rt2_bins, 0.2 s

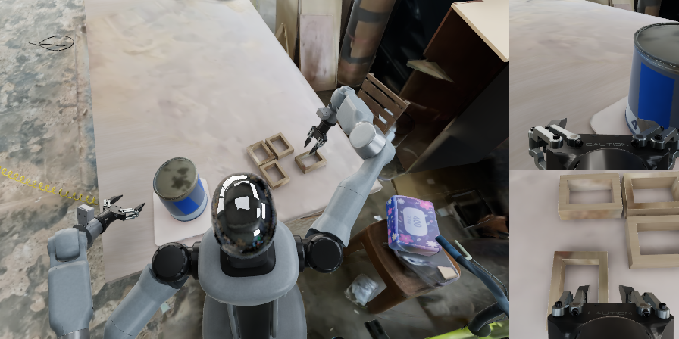R 551 -308 863, -18 38 -90, 92 39 -2, 43. L 301 440 951, 75 -33 -57, -40 -92 1, 101. Camera -190 -9 1937, 52 -3 -86, -7 -100 -1

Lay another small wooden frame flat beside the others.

0 127 131 115 128 128 128 143 128 128 128 128 128 128 0
